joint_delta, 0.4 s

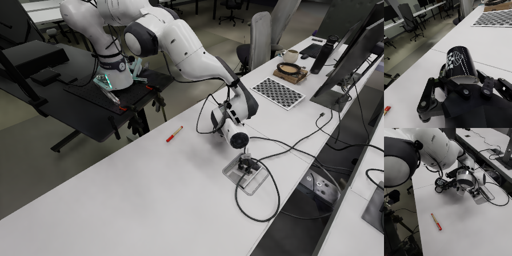R joints -7 79 5 -62 45 101 52, 601 146 37, -33 79 -52, 94 24 -23, 87. Camera 741 -531 681, -32 60 -73, 88 48 0

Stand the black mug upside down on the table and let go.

R499503501503500496502460
